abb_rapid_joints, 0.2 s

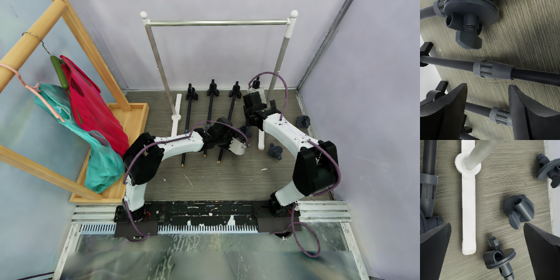R joints 18 90 67 -30 38 4, 382 -284 160, 64 -44 -63, -16 -88 45, 86. L joints -55 116 82 -10 0 72, 346 -111 88, 42 -57 -70, -65 35 -67, 49. Camera -111 -19 849, 49 0 -87, -3 -100 -1
T_ROB_R: MoveAbsJ [18.2,89.6,67.2,-30.0,38.5,4.4], vmax, fine, tool0;
T_ROB_R: g_MoveTo 85.6;
T_ROB_L: MoveAbsJ [-54.5,115.9,81.5,-9.7,-0.2,71.8], vmax, fine, tool0;
T_ROB_L: g_MoveTo 48.6;

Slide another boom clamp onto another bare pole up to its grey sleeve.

T_ROB_R: MoveAbsJ [13.7,81.5,60.0,-24.3,36.3,-7.1], vmax, fine, tool0;
T_ROB_R: g_MoveTo 86.3;
T_ROB_L: MoveAbsJ [-52.2,111.0,78.1,-5.6,4.7,58.7], vmax, fine, tool0;
T_ROB_L: g_MoveTo 47.6;
